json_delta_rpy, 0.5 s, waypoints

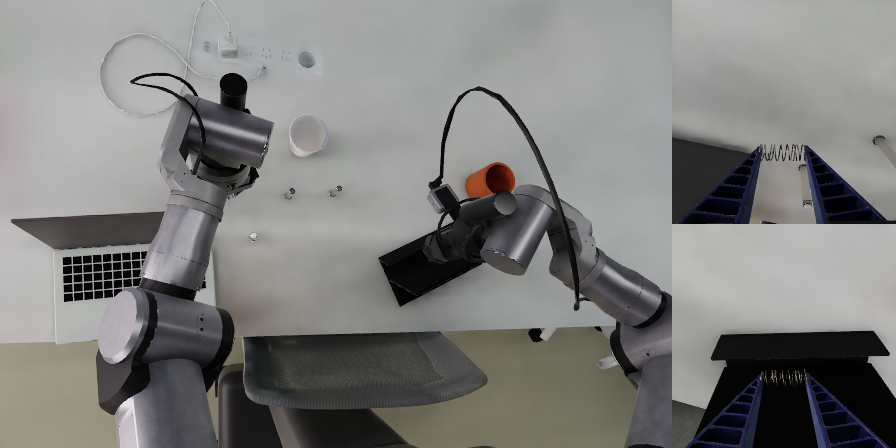R 341 -219 91, 3 1 -100, 39 -92 1, 44. L 445 202 62, -8 1 -100, 33 -94 -3, 44. Camera 292 202 912, 11 -25 -96, -3 -97 25

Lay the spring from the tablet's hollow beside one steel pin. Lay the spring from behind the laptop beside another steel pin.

{"right": {"position": {"x": 40.3, "y": 83.6, "z": -13.8}, "rotation": {"roll": 2.5, "pitch": -5.6, "yaw": 0.6}, "grip": 0.40}, "left": {"position": {"x": -12.5, "y": -43.0, "z": -9.5}, "rotation": {"roll": -1.1, "pitch": -3.2, "yaw": -5.0}, "grip": 0.40}}
